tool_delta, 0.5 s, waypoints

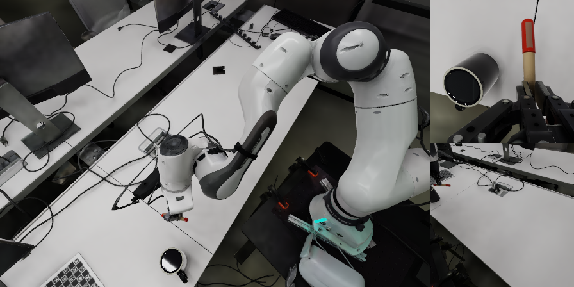R -127 771 178, -9 96 -26, 46 27 84, 11. Camera 929, 0 85 52, 100 0 0

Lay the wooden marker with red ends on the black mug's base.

R444416529488557450489
